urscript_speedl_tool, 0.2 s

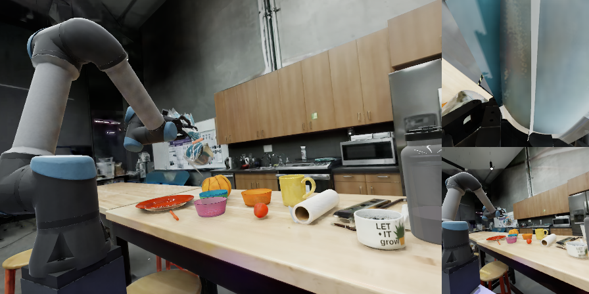R -121 -124 1096, 87 31 38, 45 -81 -38, 22. Camera 207, 0 -3 100, 99 11 0

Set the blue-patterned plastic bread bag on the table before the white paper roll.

speedl(in_tool([-0.178, 0.119, 0.041, -0.34, -0.55, 0.21]), a=5)
rq_move(188)
